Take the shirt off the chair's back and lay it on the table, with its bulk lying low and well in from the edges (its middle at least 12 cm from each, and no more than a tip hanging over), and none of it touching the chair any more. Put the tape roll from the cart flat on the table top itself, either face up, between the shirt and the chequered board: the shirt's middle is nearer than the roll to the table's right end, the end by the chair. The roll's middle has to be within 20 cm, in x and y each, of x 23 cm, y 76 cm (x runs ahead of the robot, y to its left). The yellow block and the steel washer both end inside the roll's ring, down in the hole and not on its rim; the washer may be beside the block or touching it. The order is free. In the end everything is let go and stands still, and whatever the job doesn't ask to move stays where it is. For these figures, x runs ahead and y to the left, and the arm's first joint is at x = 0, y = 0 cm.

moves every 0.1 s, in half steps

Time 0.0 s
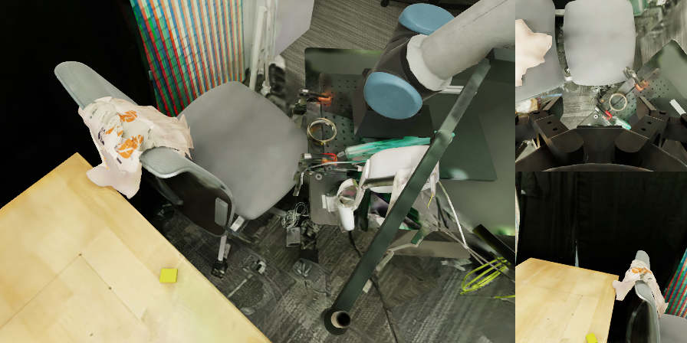C562 R507597405498600500573502568085

R491498499500494500500
R464490494500480500500
R422482485500460500500
R380480470501438497500
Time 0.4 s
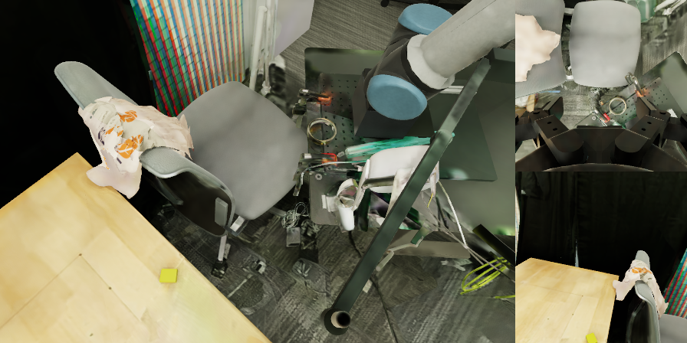C562 R498595404497600500561502579085

R344486450501422497500
R320498425501410497500
R307516397501404497500
R308536371501402497500
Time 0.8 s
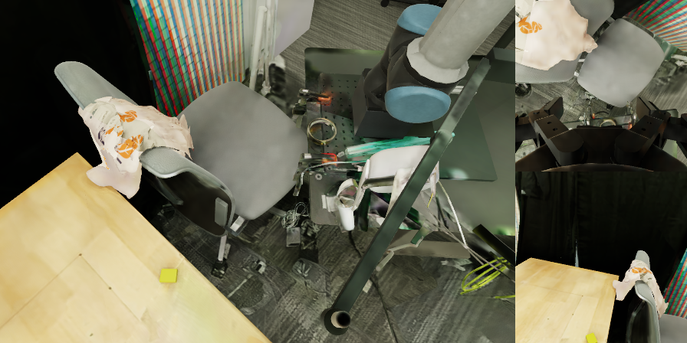C562 R466595389499600500510500600085

R320556352501406497500
R343568343499414498500
R375572348499426498500
R410562374499442498500
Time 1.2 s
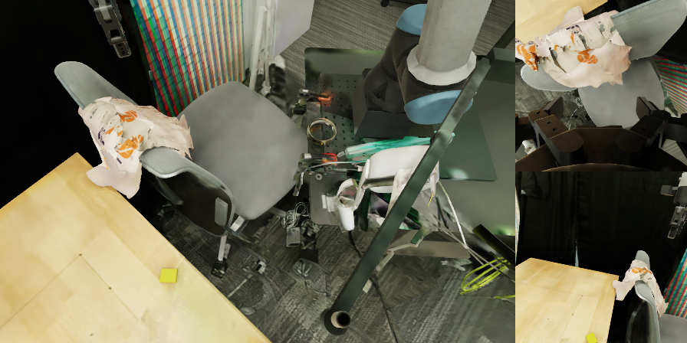C562 R438606362500600500459500591085

R447544417501462497500
R478522464502482499500
R496508491
R501504497
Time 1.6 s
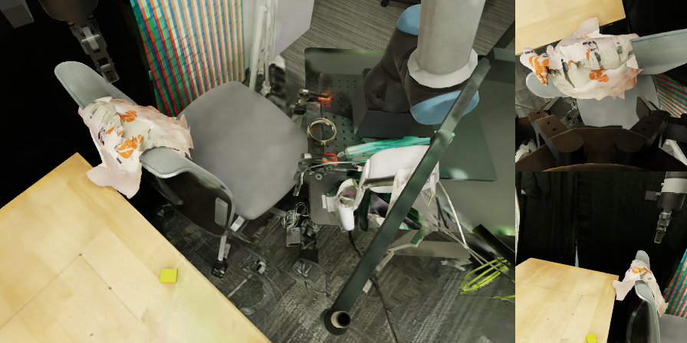C562 R433610355500600500448500586085

R503502497
R502502499
R502502499
hold
R487548482499488498500
R464636449499466498500
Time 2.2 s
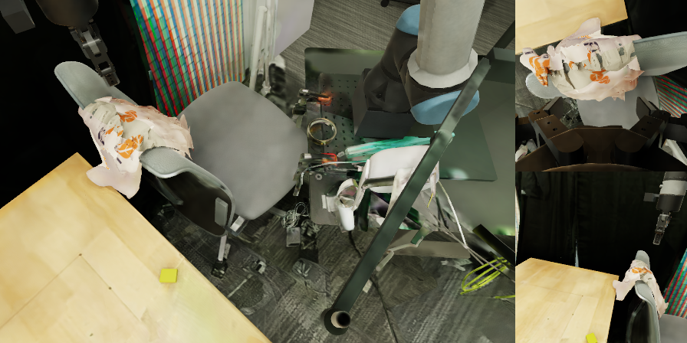C562 R432615353500600500444500583085

R458672435500456500500
R475616456500470500500
R495536487500490500500
hold
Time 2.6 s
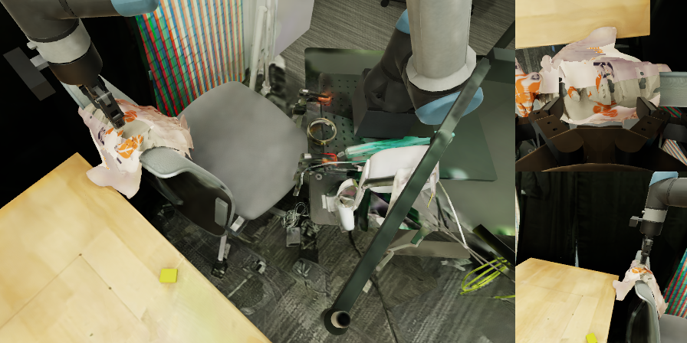C562 R428633346500600500432500573085

hold
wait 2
R500512500
R501524502
R503532503
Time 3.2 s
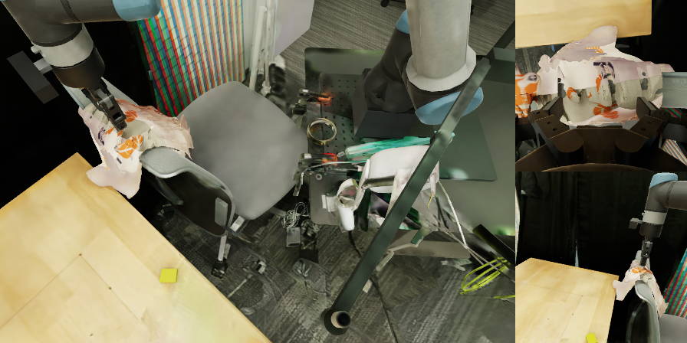C562 R428635346500600500432500573085

R503534503
R503522501
R501522502
R501524502
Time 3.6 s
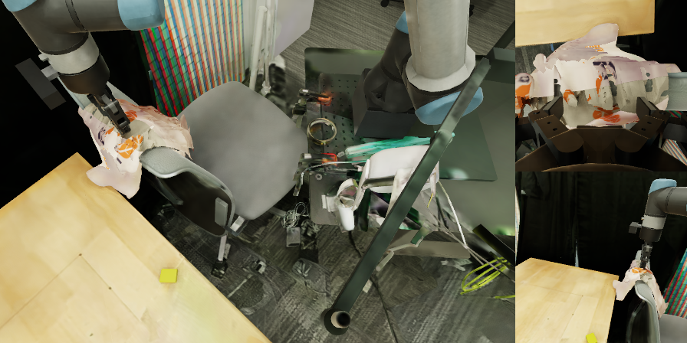C562 R428639346500600500432500573085

R501524502
R501522502
R501520502
R501522502
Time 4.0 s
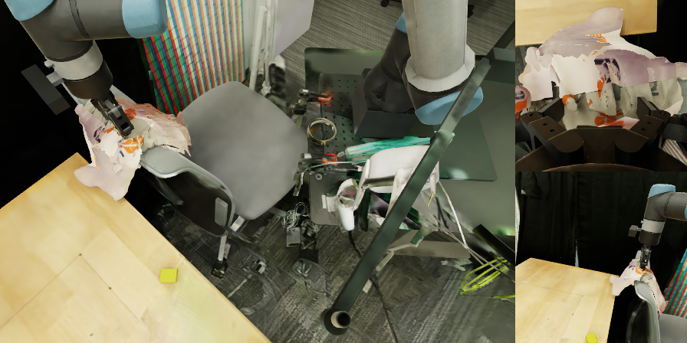C562 R428642346500600500432500573085

R501518502
R501514502
R501510502
R501506502499500498490
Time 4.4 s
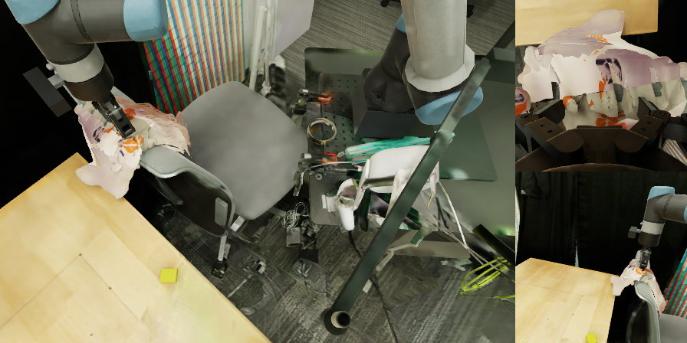C562 R428643346500600500432500573084

R501502502499500498490
R501496502500500500481
R503494501500500500490
R502494499500500500481
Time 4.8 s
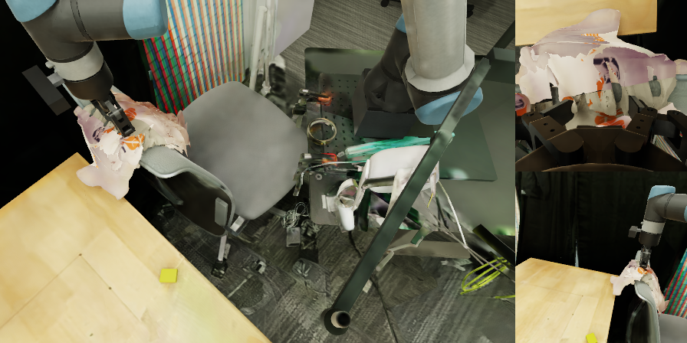C562 R428642347500600500432500573065

R502494499499500498489
R502494499499500498481
R504496499499500498490
R502496499500500500481
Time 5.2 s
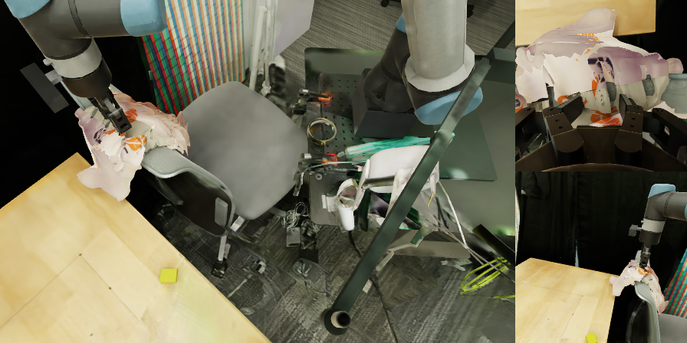C562 R428641347500600500432500573045

R504496499500500500489
R504496499500500500480
R504496499499500498490
R501496497499500498481
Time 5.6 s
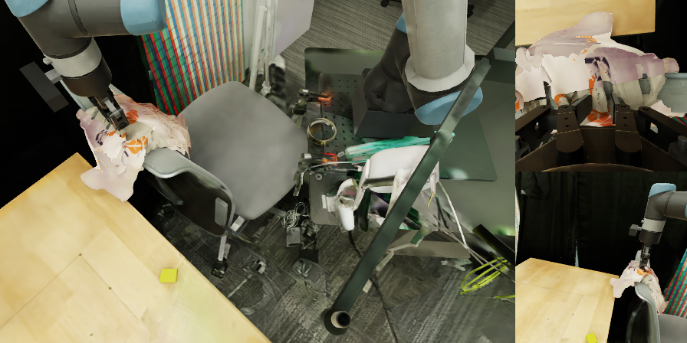C562 R428641347500600500432500573025

R503496497500500500490
R501498497500500500480
R502500499502500499488
R502500499501500497487
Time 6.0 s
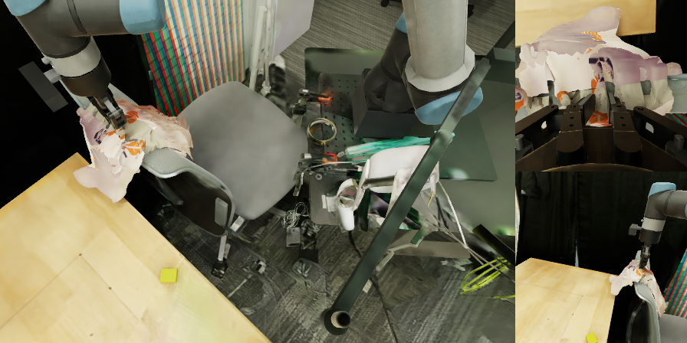C562 R428640347500600500432500573017

R503500501500500500488
hold
hold
hold
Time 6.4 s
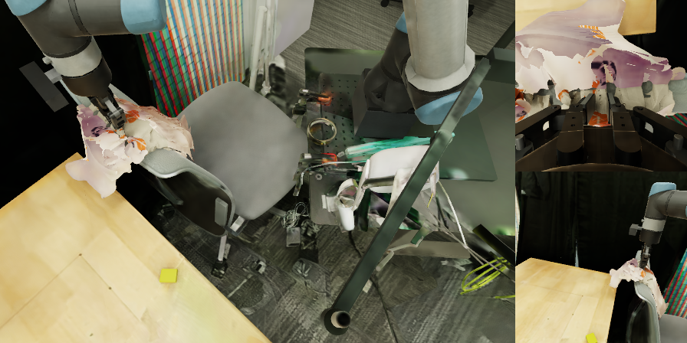C562 R428640347500600500432500573016

hold
hold
hold
hold
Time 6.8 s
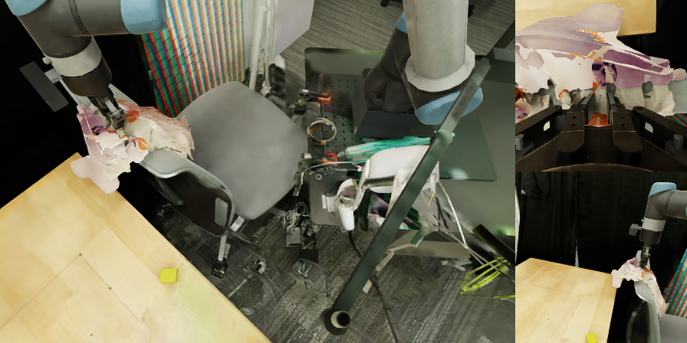C562 R428640347500600500432500573015

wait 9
R500496500
R500492500
R500482500
R503474501502500499487
R500476500502500499487
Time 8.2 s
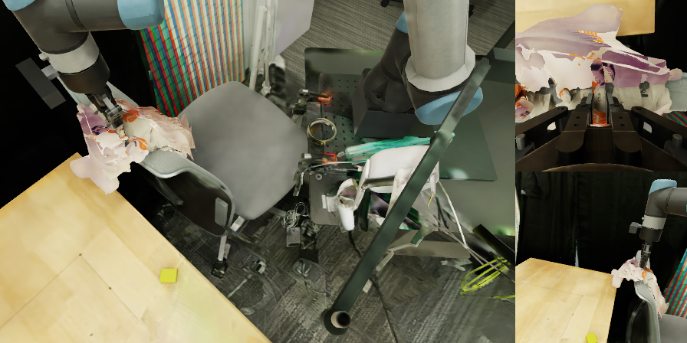C562 R428638347500600500432500573013

R500484500500500500487
R500492500
R500494500
R500494500
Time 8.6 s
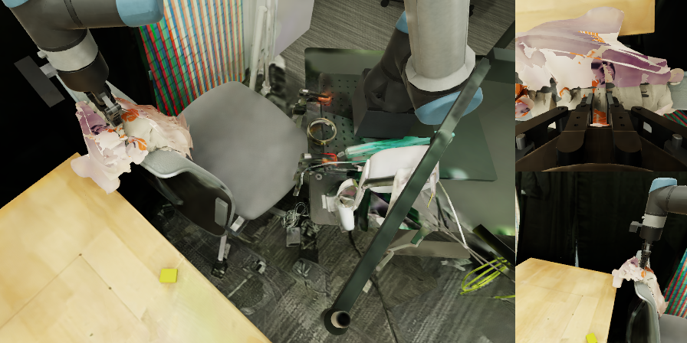C562 R428637347501600500432501573013

R500494500
R500494500
R500496500
R473470461495502508490
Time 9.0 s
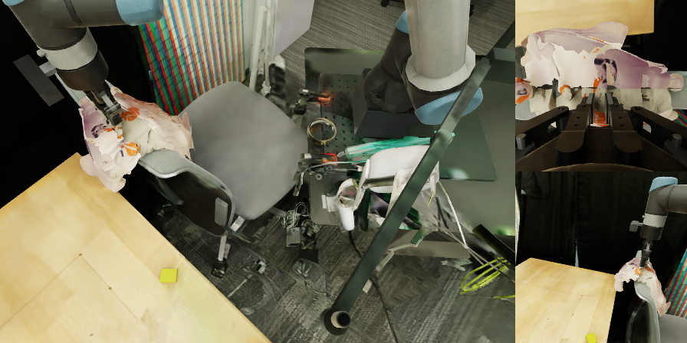C562 R428636346500600499432500573012

R422408371478502527488
R387346286460500543488
R421386335470498533488
R456420384478498521490
